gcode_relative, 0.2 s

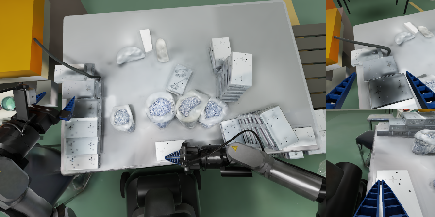R 179 -43 43, -1 88 -47, 100 1 0, 4. L 439 324 206, 78 -19 -59, -25 -97 -2, 101. Camera 267 -23 754, 18 -3 -98, -9 -100 1

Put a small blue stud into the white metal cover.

T1 G91 G1 X-0.5 Y0.9 Z-0.8 A0.0 B0.0 C0.0 S0.0
